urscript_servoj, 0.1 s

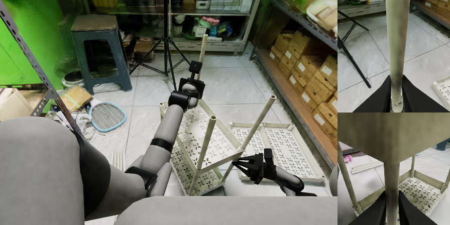R joints 25 41 4 -87 32 -35 -77, 381 -204 225, 36 93 -7, 93 -36 0, 14. L joints -4 -12 -21 -93 -9 32 -6, 676 -66 384, 85 -41 -34, -43 -90 0, 14. Torso joints 99. Base. Camera 64 62 827, 70 -1 -72, 0 -100 1
servoj([0.4322, 0.7129, 0.0666, -1.5120, 0.5626, -0.6041, -1.3483]) # right
rq_move(215) # right
servoj([-0.0661, -0.2056, -0.3578, -1.6180, -0.1626, 0.5638, -0.1068]) # left
rq_move(217) # left
set_torso([0.099])
set_base([0.000, 0.000, 0.0000])

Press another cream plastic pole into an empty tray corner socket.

rq_move(255) # right
servoj([-0.0643, -0.2065, -0.3576, -1.5867, -0.1626, 0.5212, -0.1054]) # left
rq_move(255) # left
set_base([0.000, 0.000, -0.0006])
